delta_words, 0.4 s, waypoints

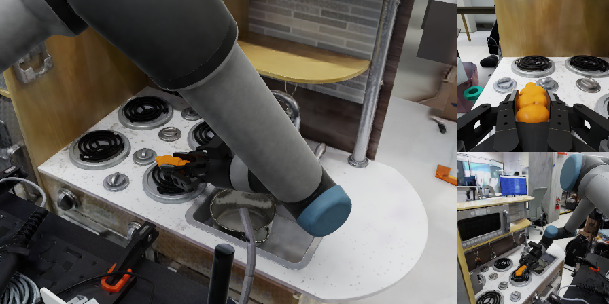R -106 646 755, -83 30 47, 50 1 87, 35. Camera 701, 0 63 77, 100 0 0

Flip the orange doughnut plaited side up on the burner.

R left 2 up 24 tipaway 12 ccw 4 tipright 10 close 35
